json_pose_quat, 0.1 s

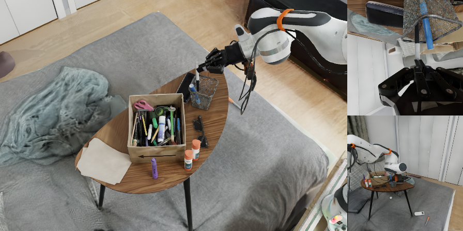R 689 25 173, 61 63 -48, -67 73 9, 7. Camera 176 764 1054, 40 -46 -79, -75 -66 0
{"arm": {"position": [0.689, 0.025, 0.173], "rotation": [0.459, -0.291, 0.810, 0.221], "gripper": 0.007}}

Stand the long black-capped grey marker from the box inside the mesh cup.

{"arm": {"position": [0.686, 0.023, 0.137], "rotation": [0.458, -0.286, 0.816, 0.205], "gripper": 0.000}}
